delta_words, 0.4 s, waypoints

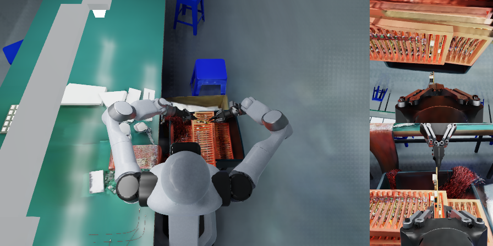R 194 1275 674, -74 67 -1, -1 0 100, 20. L 97 1250 675, 84 55 1, -9 12 99, 1. Camera 1265, 1 89 46, 100 -1 0

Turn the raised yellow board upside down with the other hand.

R right 6 up 4 near 1 tipaway 0 open 1 L left 1 near 2 tipnear 21 ccw 14 close 1
